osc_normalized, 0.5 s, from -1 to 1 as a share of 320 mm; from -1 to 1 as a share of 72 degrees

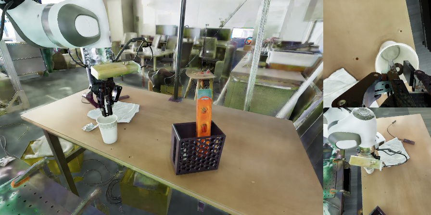R 405 37 125, -1 -5 -100, -97 24 0, 19. Camera 65 -371 401, 78 43 -45, 50 -87 2

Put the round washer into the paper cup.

[0.001, 0.010, -0.124, 0.000, 0.000, 0.000, 0.99]
